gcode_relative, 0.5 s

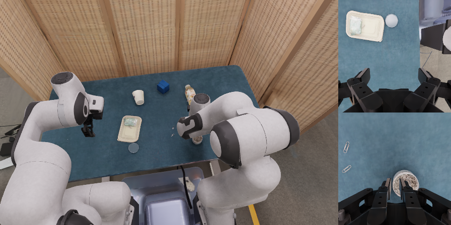R 376 -186 80, 1 0 -100, -8 -100 0, 16. L 320 304 308, -1 0 -100, -100 0 1, 85. Camera -136 -11 1129, 53 -3 -85, -7 -100 0

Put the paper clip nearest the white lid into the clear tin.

T1 G91 G1 X37.0 Y55.3 Z-9.3 A0.1 B0.0 C-12.2 S16.3
